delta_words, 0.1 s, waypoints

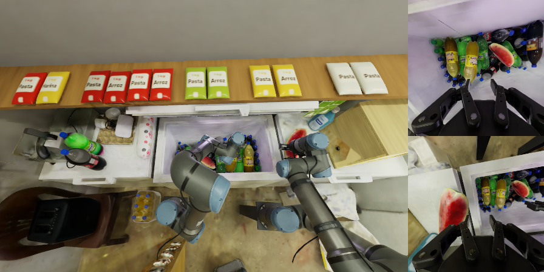R 489 946 299, 2 98 18, -99 0 12, 54. L 183 1134 375, 2 99 14, -99 1 12, 54. Camera 1627, -2 92 38, 100 2 0

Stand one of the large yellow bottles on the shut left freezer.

R right 0 ccw 1 close 1 L right 46 down 64 away 61 tipaway 1 cw 5
